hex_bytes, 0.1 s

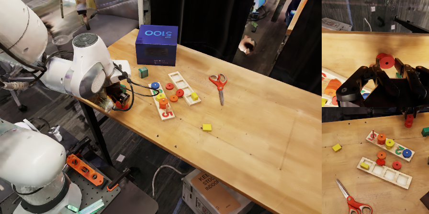R -164 658 610, 12 97 20, -84 -1 54, 35. Camera 698, 0 75 67, 100 0 0

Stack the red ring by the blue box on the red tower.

800800800800800800FFE
